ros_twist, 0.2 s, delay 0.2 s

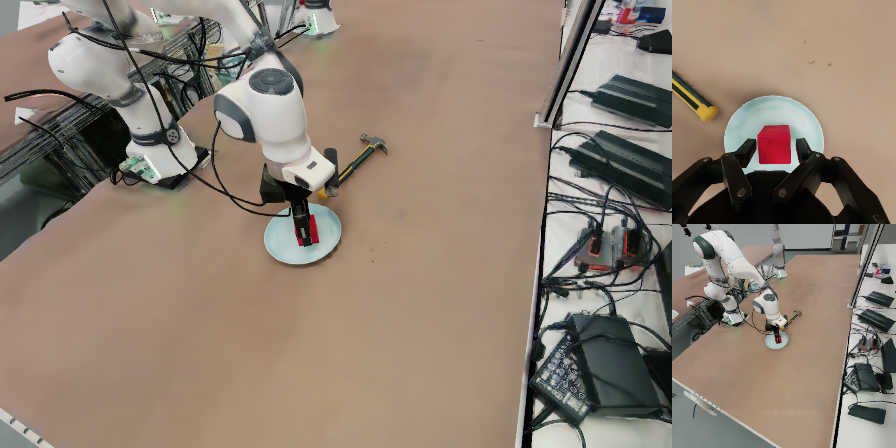R 510 -109 33, -1 -1 -100, 53 -85 0, 63. Camera 848 -537 646, -34 57 -75, 91 41 -11

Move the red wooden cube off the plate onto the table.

twist: {linear: {x: 0.000, y: 0.000, z: 0.000}, angular: {x: 0.00, y: 0.00, z: 0.00}}
gripper: {position: 0.063}
